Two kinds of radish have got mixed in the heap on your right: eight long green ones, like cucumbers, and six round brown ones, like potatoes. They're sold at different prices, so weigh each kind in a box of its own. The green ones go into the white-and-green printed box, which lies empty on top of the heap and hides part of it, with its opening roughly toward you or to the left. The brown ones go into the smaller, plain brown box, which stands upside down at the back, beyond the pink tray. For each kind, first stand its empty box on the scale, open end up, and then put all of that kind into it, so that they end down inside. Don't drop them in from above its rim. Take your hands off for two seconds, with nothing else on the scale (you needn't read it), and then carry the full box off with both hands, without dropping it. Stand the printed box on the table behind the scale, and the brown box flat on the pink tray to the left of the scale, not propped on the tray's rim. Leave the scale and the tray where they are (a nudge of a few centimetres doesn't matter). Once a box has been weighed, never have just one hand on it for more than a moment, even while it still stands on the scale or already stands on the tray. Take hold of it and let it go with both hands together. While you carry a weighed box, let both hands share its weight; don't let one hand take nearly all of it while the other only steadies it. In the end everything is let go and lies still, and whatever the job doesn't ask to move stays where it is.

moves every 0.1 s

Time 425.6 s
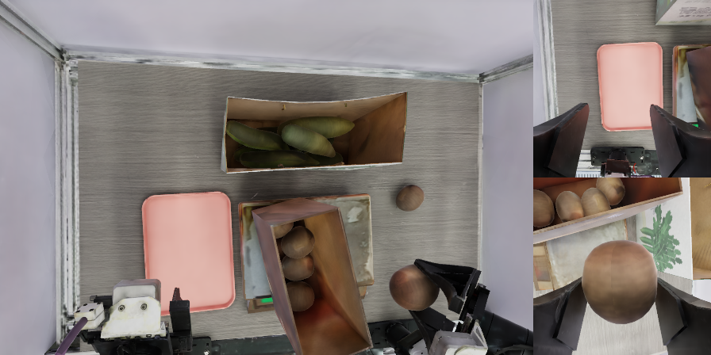C599 R577618207435572527506470595065 L480621209499575566600501500065

R466480487504498508490
R460478483505497509490
R453477482507495510490
R452478483507495509490
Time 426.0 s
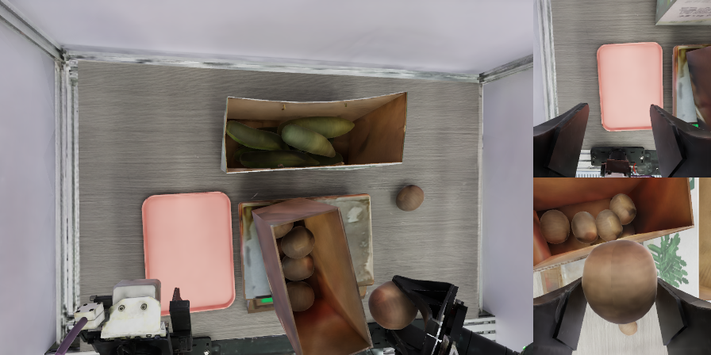C599 R566617201432570522501470595065 L480621209499575566600501500065

R453479483507495509490
R459494485503495504490
R463506489501495499490
R468515493499496496490
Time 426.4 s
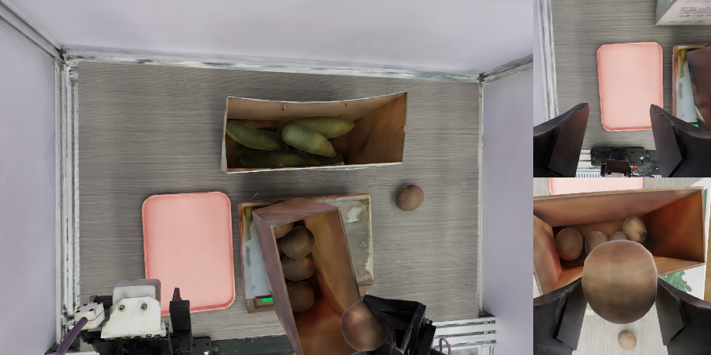C599 R555619194432571516492471595065 L480621209499575566600501500065

R475526497496496492490
R483533498494497490490
R491535497493498489490
R493538496493497487490
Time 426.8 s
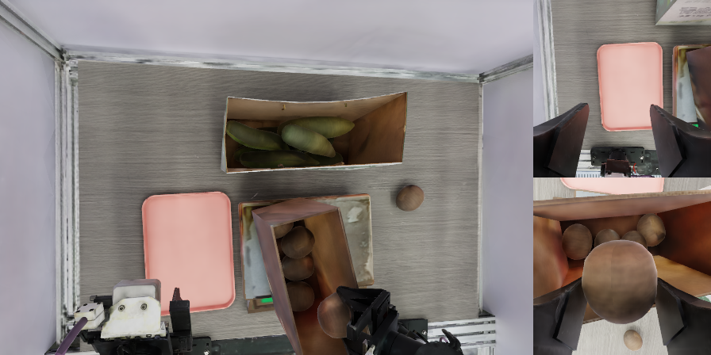C599 R551630194440580508486480597065 L480621209499575566600501500065

R492536495494496488490
R491533496495496489490
R492529496495496490490
R494517497498497494490
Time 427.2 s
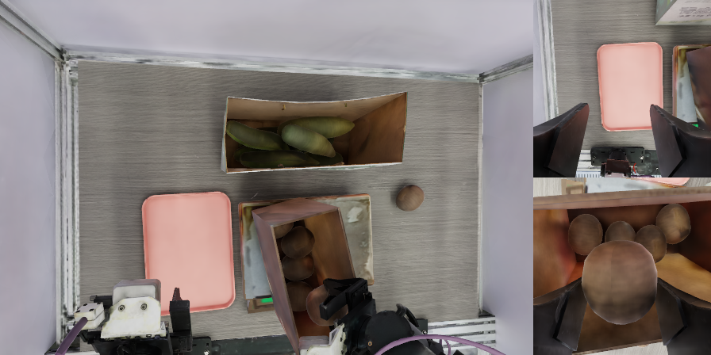C599 R549641194451587500482490598065 L480621209499575566600501500065

R494513496499497496490
R495510495499497497490
R494509495499497497490
R494508496500497497490
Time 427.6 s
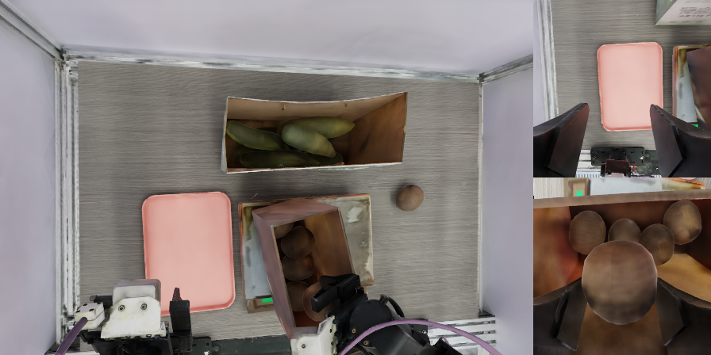C599 R549644194455589497481493598065 L480621209499575566600501500065

R493509496499497497490
R494509495499497497490
R495509495499497497490
R495508495499497497490
